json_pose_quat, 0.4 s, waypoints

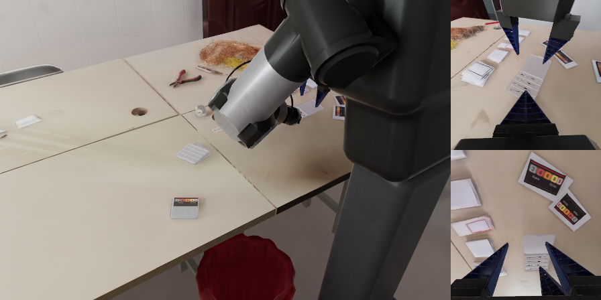R 429 -227 25, 1 -1 -100, -99 10 -1, 81. L 401 -123 10, 35 -79 -50, -92 -40 0, 0. Camera -401 645 727, 66 -42 -62, -54 -84 1
{"right": {"position": [0.429, -0.227, 0.025], "rotation": [0.000, -0.669, 0.743, -0.004], "gripper": 0.081}, "left": {"position": [0.401, -0.123, 0.010], "rotation": [0.273, 0.724, -0.476, 0.419], "gripper": 0.000}}

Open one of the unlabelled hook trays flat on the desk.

{"right": {"position": [0.428, -0.229, 0.017], "rotation": [-0.002, -0.668, 0.744, -0.003], "gripper": 0.082}, "left": {"rotation": [0.273, 0.725, -0.476, 0.418]}}
